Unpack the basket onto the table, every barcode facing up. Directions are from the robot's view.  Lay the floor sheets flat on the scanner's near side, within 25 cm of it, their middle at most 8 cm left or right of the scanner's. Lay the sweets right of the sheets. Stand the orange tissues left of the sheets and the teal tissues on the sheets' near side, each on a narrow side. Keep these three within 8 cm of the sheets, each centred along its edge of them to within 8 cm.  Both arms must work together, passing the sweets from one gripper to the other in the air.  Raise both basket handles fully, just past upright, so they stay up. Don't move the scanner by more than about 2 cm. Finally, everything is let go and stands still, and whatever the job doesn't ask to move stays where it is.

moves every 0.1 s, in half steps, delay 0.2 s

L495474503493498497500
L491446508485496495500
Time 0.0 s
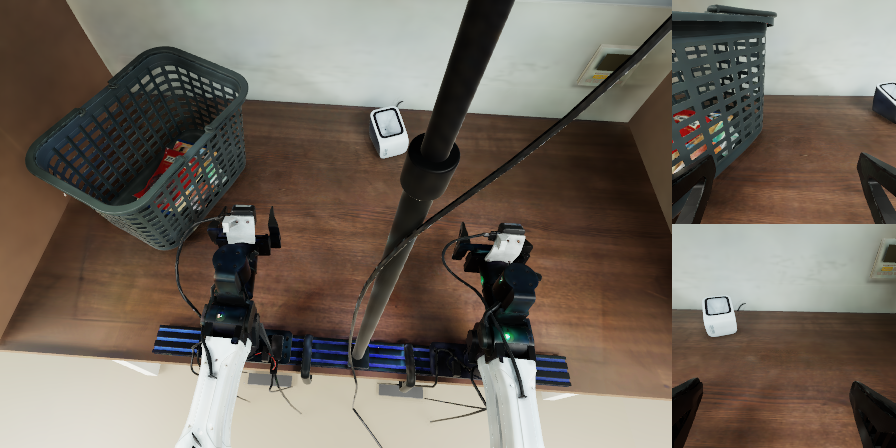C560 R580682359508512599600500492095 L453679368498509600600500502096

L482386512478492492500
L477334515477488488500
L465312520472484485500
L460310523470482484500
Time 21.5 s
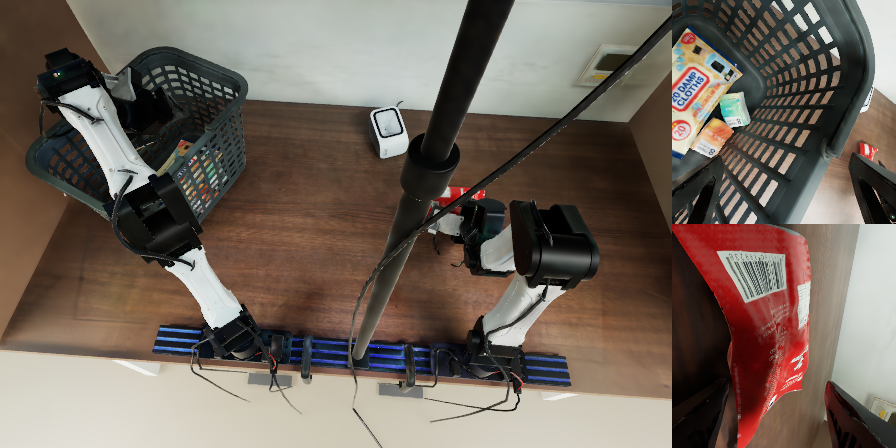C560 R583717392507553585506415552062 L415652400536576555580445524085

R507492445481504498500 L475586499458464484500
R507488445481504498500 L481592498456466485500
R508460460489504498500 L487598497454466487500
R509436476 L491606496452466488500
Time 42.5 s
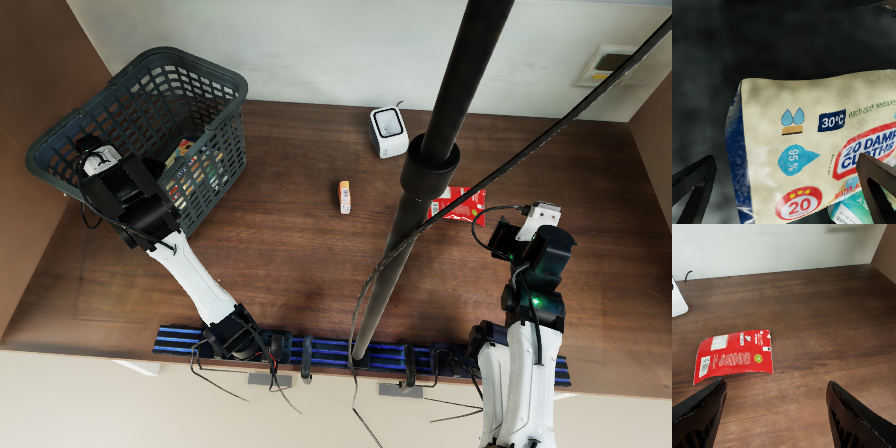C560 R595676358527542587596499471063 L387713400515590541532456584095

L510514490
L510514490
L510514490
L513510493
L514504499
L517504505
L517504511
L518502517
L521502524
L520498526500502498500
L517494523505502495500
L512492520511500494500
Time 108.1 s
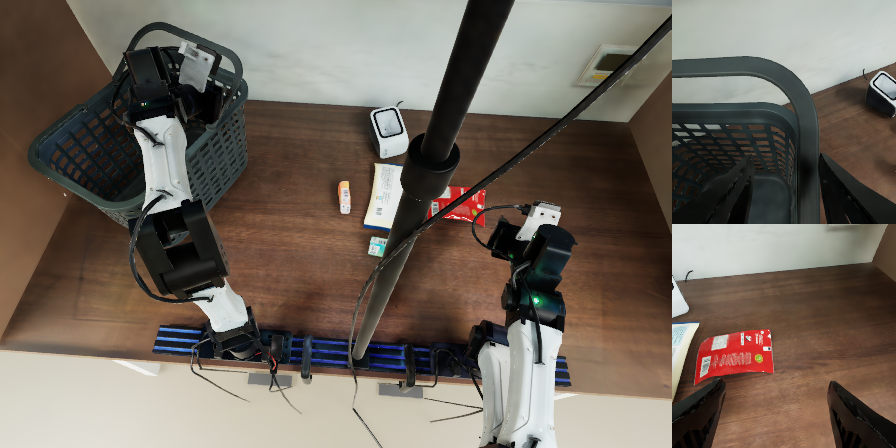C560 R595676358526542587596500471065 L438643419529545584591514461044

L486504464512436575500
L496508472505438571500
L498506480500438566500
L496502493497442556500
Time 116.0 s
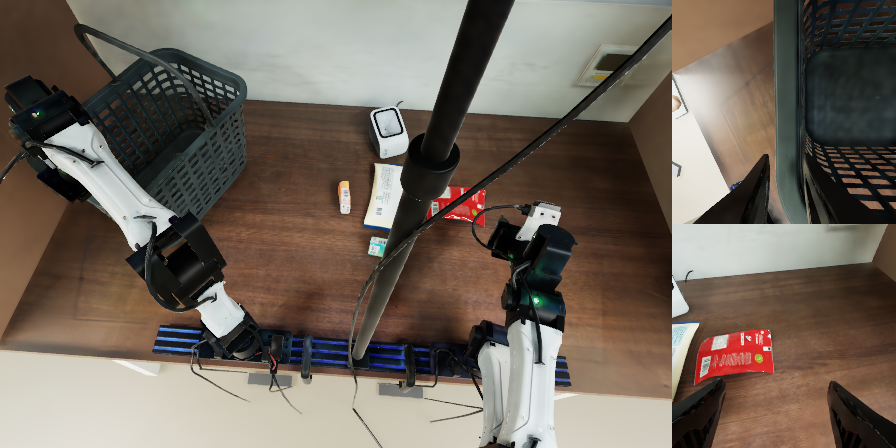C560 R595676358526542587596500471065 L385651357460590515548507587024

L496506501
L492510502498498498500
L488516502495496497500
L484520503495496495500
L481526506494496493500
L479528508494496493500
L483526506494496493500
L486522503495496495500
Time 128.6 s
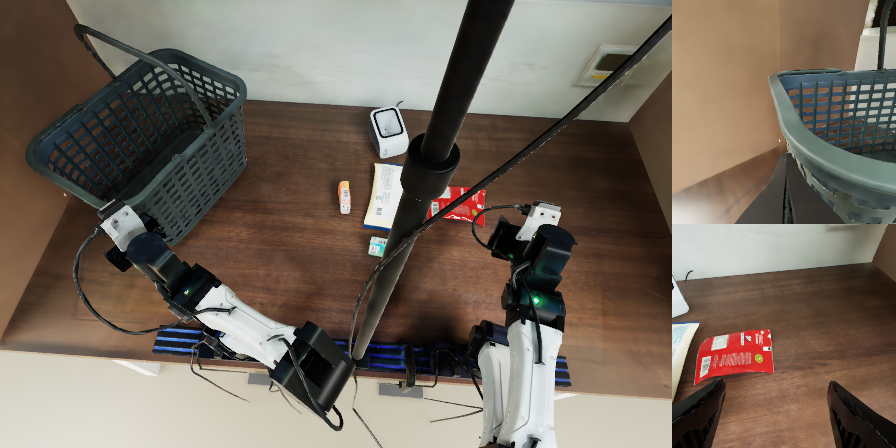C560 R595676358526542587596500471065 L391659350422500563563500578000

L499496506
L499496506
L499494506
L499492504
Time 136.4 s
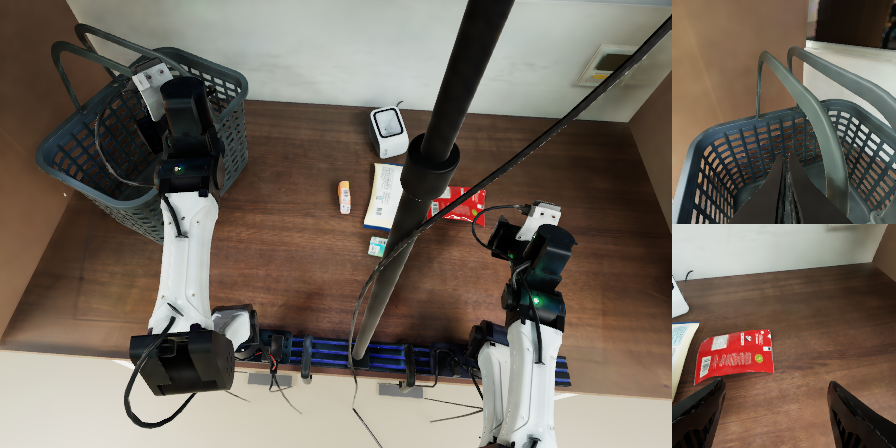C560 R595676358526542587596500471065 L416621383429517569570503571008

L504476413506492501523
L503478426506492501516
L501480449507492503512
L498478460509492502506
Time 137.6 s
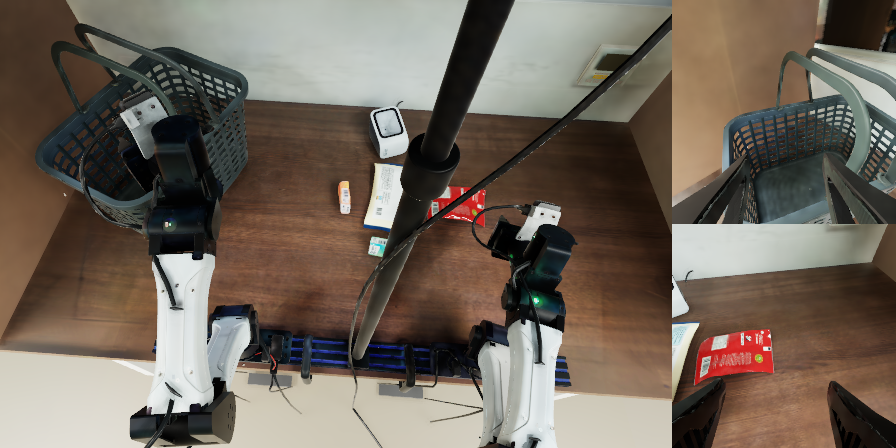C560 R595676358526542587596500471065 L419618365429515569570502571050

L499490494
L500492498
L500492498
L500494500
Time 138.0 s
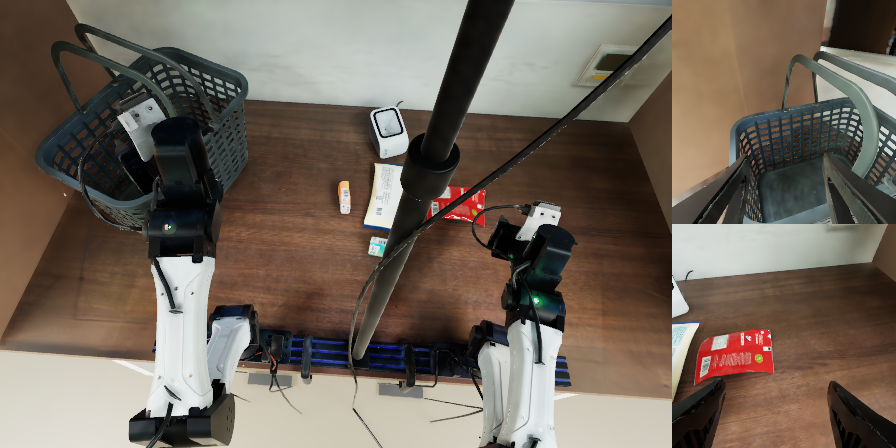C560 R595676358526542587596500471065 L418617363427514567568502573050

L500494500
L500494500
L500496500
L500496500
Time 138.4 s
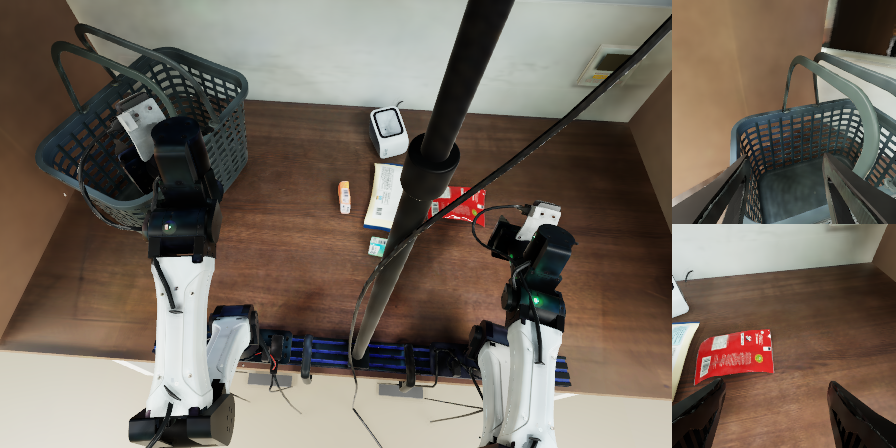C560 R595676358526542587596500471065 L418617363427514567568502574050

L500496500
hold
hold
hold
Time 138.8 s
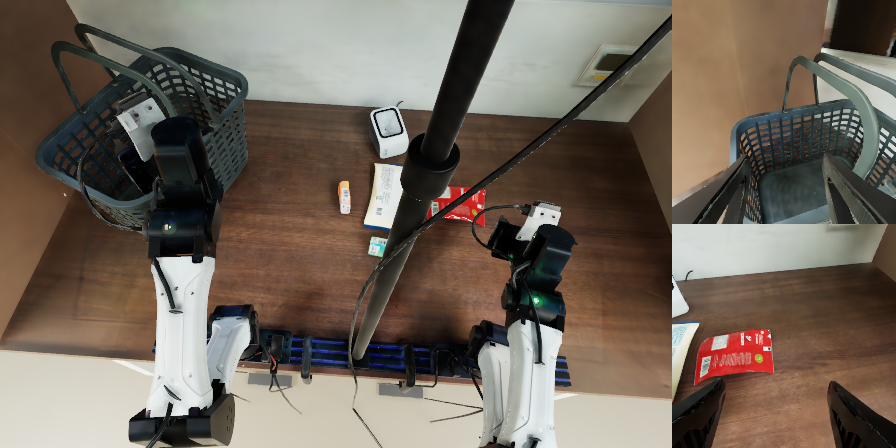C560 R595676358526542587596500471065 L418617363427513567568502574050

hold
hold
hold
hold
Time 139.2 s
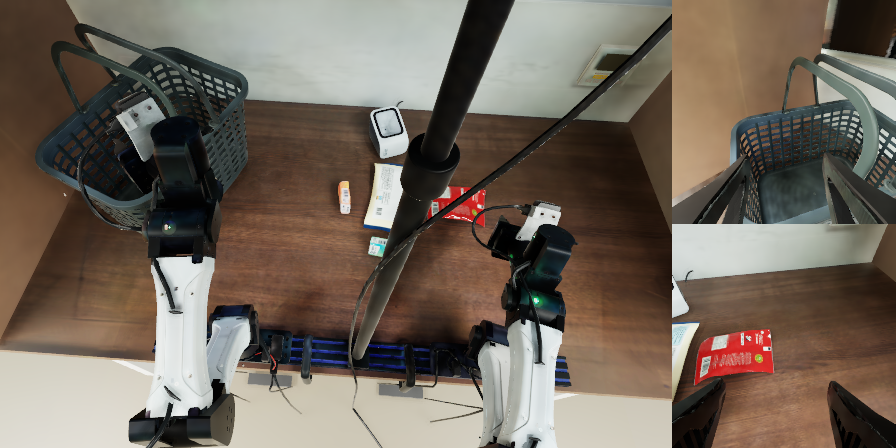C560 R595676358526542587596500471065 L418616363427513567568501574050

hold
hold
hold
hold
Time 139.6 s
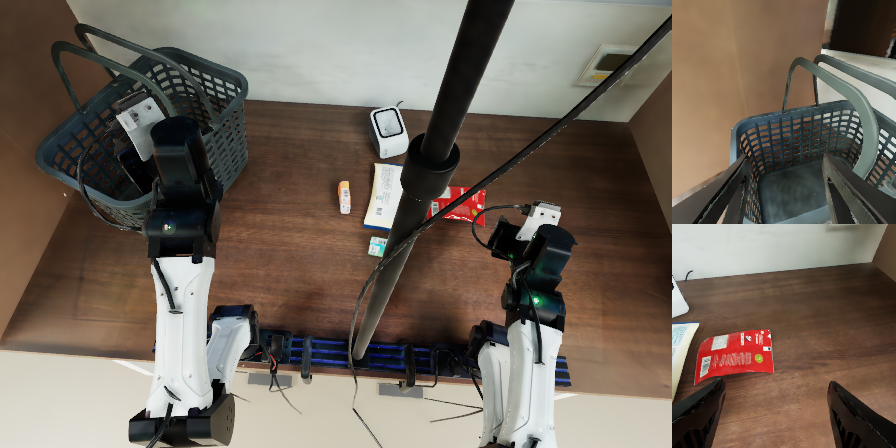C560 R595676358526542587596500471065 L418616363427513567568501574050

done
